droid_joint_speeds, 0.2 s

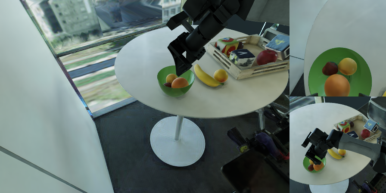R joints 25 135 140 -59 -4 -1, 497 244 134, 50 30 -81, 46 -89 -4, 74. Camera 146 542 457, 66 -24 -72, -43 -90 -9

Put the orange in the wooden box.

[0.02, 0.19, 0.06, 0.01, 0.03, -0.02, 0.00]
